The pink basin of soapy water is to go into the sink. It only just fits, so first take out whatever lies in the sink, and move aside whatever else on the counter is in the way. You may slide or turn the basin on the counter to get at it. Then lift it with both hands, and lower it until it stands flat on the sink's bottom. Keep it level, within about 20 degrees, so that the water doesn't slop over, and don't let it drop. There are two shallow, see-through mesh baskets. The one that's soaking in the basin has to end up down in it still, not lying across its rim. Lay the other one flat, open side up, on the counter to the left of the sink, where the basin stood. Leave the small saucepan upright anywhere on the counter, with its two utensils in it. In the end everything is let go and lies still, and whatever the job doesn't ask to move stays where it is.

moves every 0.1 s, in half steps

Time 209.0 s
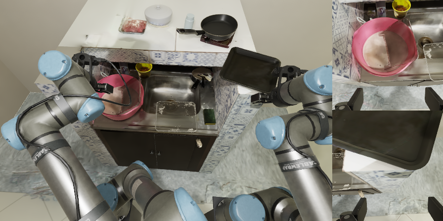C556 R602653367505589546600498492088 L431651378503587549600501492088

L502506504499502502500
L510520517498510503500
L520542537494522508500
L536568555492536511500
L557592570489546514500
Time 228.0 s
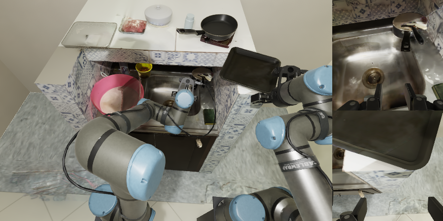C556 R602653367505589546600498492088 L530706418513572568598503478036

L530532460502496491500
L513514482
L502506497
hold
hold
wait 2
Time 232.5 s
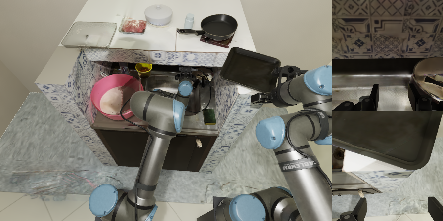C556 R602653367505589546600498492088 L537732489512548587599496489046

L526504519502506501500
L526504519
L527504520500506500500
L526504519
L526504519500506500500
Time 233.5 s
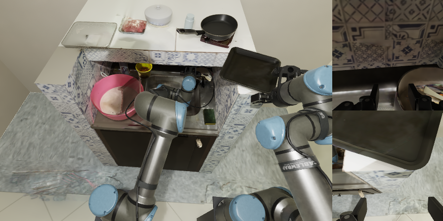C556 R602653367505589546600498492088 L548732499518547587598496481046

L515514516
L515514514496504502500
L513512512
L512510507
L507512508497502500500
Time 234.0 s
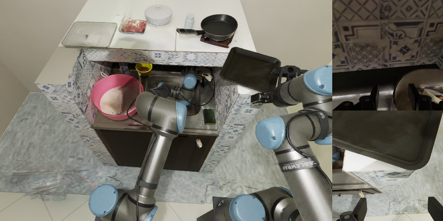C556 R602653367505589546600498492088 L550734502519548585598497480046

L506514505494502501500
L505514506494502501500
L502514507
L502514504497500500500
L502512504494500501500
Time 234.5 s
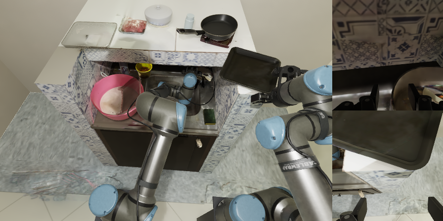C556 R602653367505589546600498492088 L551736503520551584598497479046

L502512504
L502510504
L500510503
L502508501497502500500
L500508503
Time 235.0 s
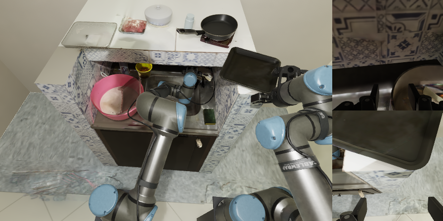C556 R602653367505589546600498492088 L551738504520553582598496478046

L500508503
L500506503
L502510501497500500500
L502508501
L500508503
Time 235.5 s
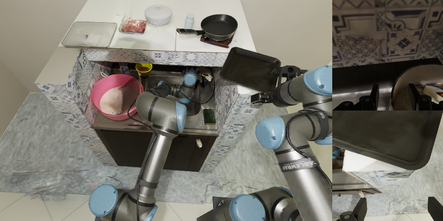C556 R602653367505589546600498492088 L552739504520554581597496478046

L500508503497500500500
L500510503
L502508501
L500508503
L502506501
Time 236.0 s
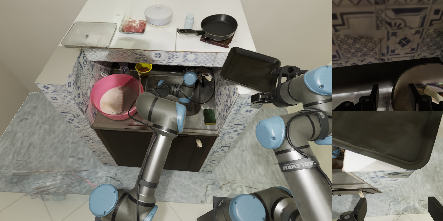C556 R602653367505589546600498492088 L552740505520555581597496478046

L502506501
L500504500
L500504500
L501504498
L501504498
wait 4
L500502500499500502460
L500500500499500502460
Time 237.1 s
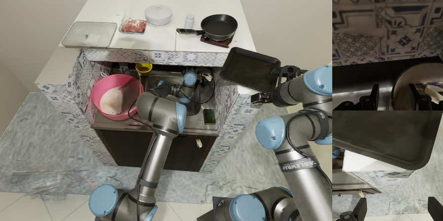C556 R602653367505589546600498492088 L552741505520556581598496478038

L500500500499500502460
L500498500500500500469
L500496500500500500484
L500498500500500500492
L500498500500500500493
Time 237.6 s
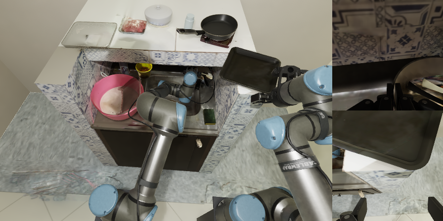C556 R602653367505589546600498492088 L552741505520556580598497478007

L500498500500500500493
L500498500500500500493
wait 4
L500490497
L498484496
L494474485
L490472480
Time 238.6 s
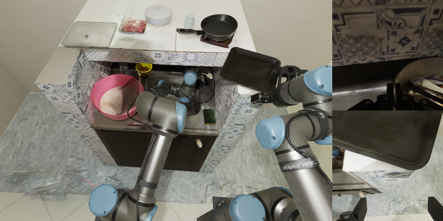C556 R602653367505589546600498492088 L551739504520556580598497478007

L492478484
L496488495
L499496502
L499496502
L499494502
L499494502
L499496502
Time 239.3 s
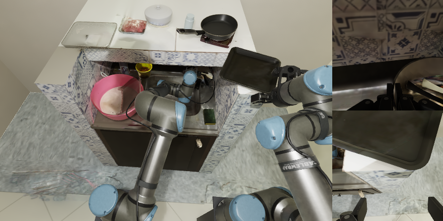C556 R602653367505589546600498492088 L550736502520556580598497478007

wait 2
L498500499
L494500488
L487498470
L480496453
L474494438
